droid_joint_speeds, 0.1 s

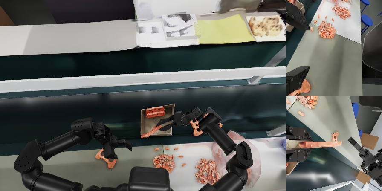R joints -64 -55 76 -86 -38 -26 74, 412 -72 196, -27 80 -53, 79 50 36, 18. L joints -110 77 -117 -131 17 -22 -64, 232 128 187, -22 -53 -82, -43 81 -40, 98. Camera 61 22 1287, 46 2 -89, 7 -100 1

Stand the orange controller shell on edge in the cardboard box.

[-0.18, -0.05, 0.04, -0.08, 0.11, 0.59, -0.13, 1.00, 0.02, 0.30, -0.14, -0.34, -0.26, 0.65, -0.18, 0.09]
